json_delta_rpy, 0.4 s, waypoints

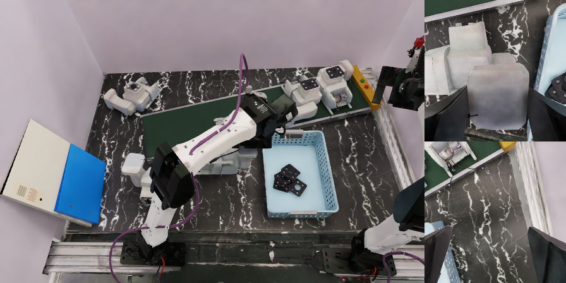R 399 -395 262, 68 -16 -72, -23 -97 0, 89. L 301 24 172, 50 18 -84, 11 -98 -15, 60. Camera -182 65 968, 52 7 -85, 5 -100 -5

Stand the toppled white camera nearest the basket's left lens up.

{"right": {"position": {"x": 0.0, "y": 0.1, "z": 0.5}, "rotation": {"roll": 0.5, "pitch": 0.2, "yaw": 0.1}}, "left": {"position": {"x": 2.1, "y": -5.5, "z": 14.3}, "rotation": {"roll": -1.8, "pitch": -1.3, "yaw": -0.7}, "grip": 0.20}}
